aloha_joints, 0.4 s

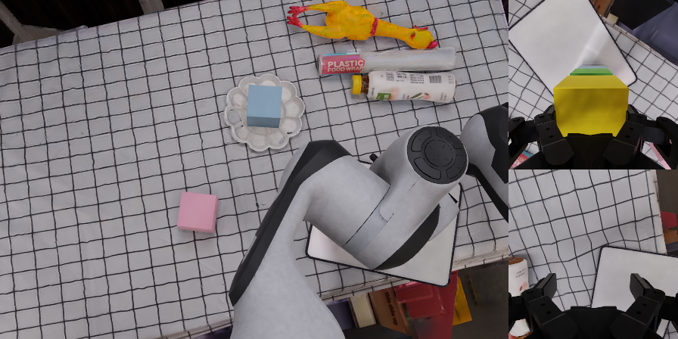R joints -29 -5 -4 -146 -1 141 27, 376 -496 171, 0 0 -100, -97 25 0, 85. L joints -86 17 31 -113 -11 127 53, 329 -251 215, 0 0 -100, -53 85 0, 65. Camera 230 -26 1096, 21 -4 -98, -19 -98 0
[-1.497, 0.288, 0.537, -1.973, -0.184, 2.214, 0.926, 0.77, -0.505, -0.082, -0.076, -2.549, -0.014, 2.467, 0.470, 1.00]

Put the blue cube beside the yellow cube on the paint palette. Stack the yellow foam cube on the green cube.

[-1.493, 0.325, 0.532, -1.981, -0.206, 2.249, 0.936, 0.30, -0.505, -0.082, -0.075, -2.549, -0.014, 2.467, 0.469, 1.00]
